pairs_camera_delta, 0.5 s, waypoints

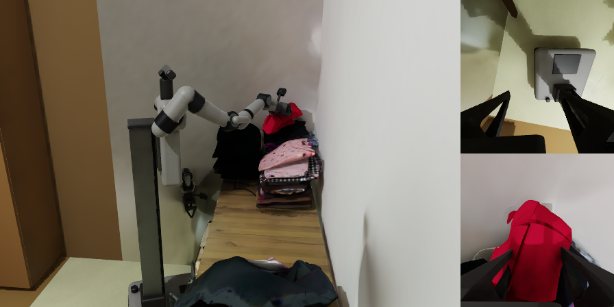R 305 -235 2270, 53 16 83, 81 20 -55, 75. L -235 346 2376, 6 93 35, 26 33 -91, 89. Base. Camera 919, 0 -94 -34

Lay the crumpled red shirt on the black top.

R: position x=+0 y=-1 z=+0 grip=+15 | base forward=+0 left=+0 turn_left=+0.0
